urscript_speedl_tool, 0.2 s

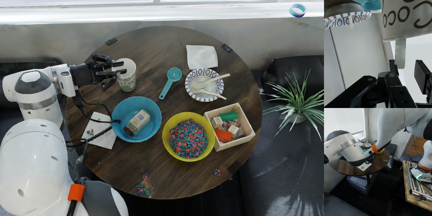R -142 643 490, 89 24 40, -35 -23 91, 26. Camera 796, 0 89 46, 100 0 0

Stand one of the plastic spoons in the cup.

speedl(in_tool([-0.041, 0.008, -0.062, 0.00, 0.00, 0.00]), a=5)
rq_move(180)
